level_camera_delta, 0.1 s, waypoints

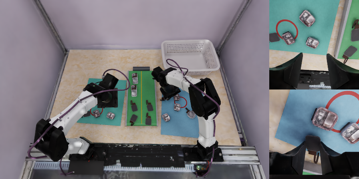R 178 934 497, 38 91 14, 38 -2 -92, 32. L -163 834 393, -1 93 37, 100 0 2, 55. Camera 954, -3 86 51, 100 3 0

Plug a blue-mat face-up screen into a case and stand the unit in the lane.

R502497503503501499513 L500500500500500499499
